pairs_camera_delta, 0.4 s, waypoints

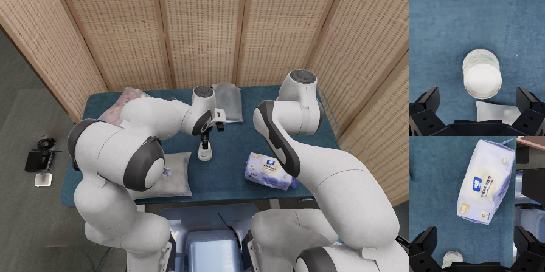R 265 8 948, 0 52 85, 0 85 -52, 85. L 0 16 1146, 1 53 85, 6 84 -53, 85. Camera 1121, -1 -54 -84

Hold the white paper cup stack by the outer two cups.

L: position x=+1 y=+2 z=+3 rotation rx=-0.1 ry=+1.1 rz=+1.6
